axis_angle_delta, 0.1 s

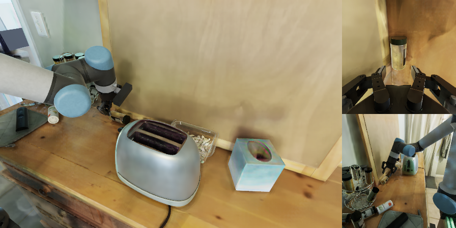R 518 -66 91, 34 27 -90, -93 -4 -36, 53. Camera 35 -561 526, 75 34 -57, 44 -90 5

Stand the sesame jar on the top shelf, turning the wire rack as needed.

position: 0.6 -1.3 -1.5; rotation: 0.63 0.76 0.17 0.1; gripper: 5.4
